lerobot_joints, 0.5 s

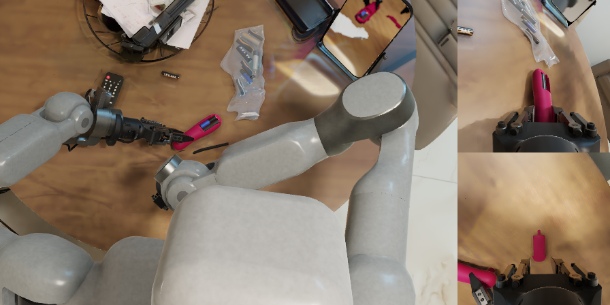R joints 17 83 -86 112 -48 23 -62, 244 147 51, 15 24 -96, -83 56 0, 35. L joints 26 -29 44 -86 -82 27 35, 376 121 28, 12 -84 -52, -44 -52 73, 30. Camera 24 -21 1345, 24 3 -97, 12 -99 0
{"right_j1.pos": 17.2, "right_j2.pos": 83.4, "right_j3.pos": -85.7, "right_j4.pos": 112.5, "right_j5.pos": -48.4, "right_j6.pos": 22.8, "right_j7.pos": -61.8, "right_grip.pos": 39, "left_j1.pos": 25.6, "left_j2.pos": -29.4, "left_j3.pos": 44.4, "left_j4.pos": -85.6, "left_j5.pos": -81.6, "left_j6.pos": 27.0, "left_j7.pos": 35.1, "left_grip.pos": 33}

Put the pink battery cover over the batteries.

{"right_j1.pos": 10.4, "right_j2.pos": 83.2, "right_j3.pos": -85.2, "right_j4.pos": 107.5, "right_j5.pos": -54.4, "right_j6.pos": 26.2, "right_j7.pos": -61.4, "right_grip.pos": 39, "left_j1.pos": 25.6, "left_j2.pos": -29.4, "left_j3.pos": 44.4, "left_j4.pos": -85.6, "left_j5.pos": -81.6, "left_j6.pos": 27.0, "left_j7.pos": 35.1, "left_grip.pos": 0}
